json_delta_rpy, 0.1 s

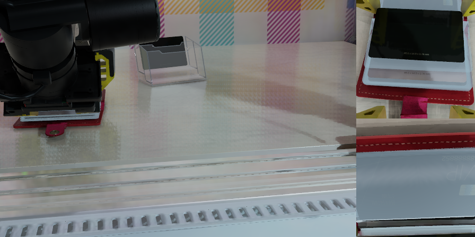R 259 119 29, -6 -1 -100, -6 -100 2, 84. L 150 119 33, 78 2 -62, 1 -100 -2, 42. Camera -390 60 180, 94 -14 -30, -15 -99 -1

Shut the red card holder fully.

{"right": {"grip": 0.87}, "left": {"position": {"x": 0.4, "y": 1.3, "z": -2.6}, "rotation": {"roll": 0.1, "pitch": -0.2, "yaw": -1.4}, "grip": 0.47}}
